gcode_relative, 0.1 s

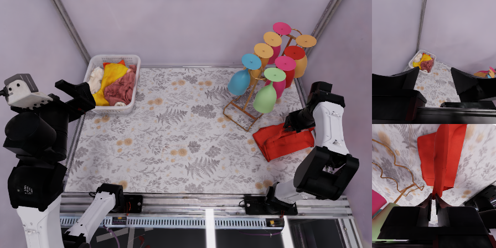R 277 -382 149, 22 -10 -97, -95 -26 -19, 9. L 192 328 488, 98 22 1, 20 -92 33, 91. Camera -163 9 936, 50 2 -86, 1 -100 -2

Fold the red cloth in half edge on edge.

T1 G91 G1 X2.5 Y0.6 Z-2.9 A0.1 B0.0 C0.2 S0.0
